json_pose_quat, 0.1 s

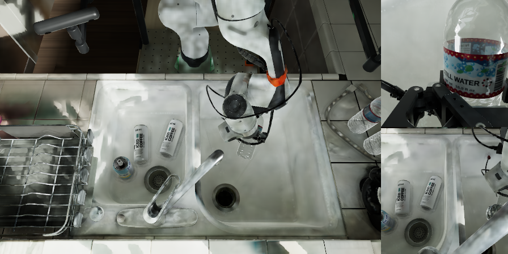R 342 245 -112, -12 33 -94, 40 88 26, 62. Camera 736 23 839, -41 -2 -91, -5 100 0
{"arm": {"position": [0.342, 0.245, -0.112], "rotation": [0.091, -0.191, -0.965, -0.151], "gripper": 0.062}}

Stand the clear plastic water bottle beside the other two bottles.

{"arm": {"position": [0.359, 0.285, -0.063], "rotation": [0.136, -0.276, -0.923, -0.232], "gripper": 0.051}}
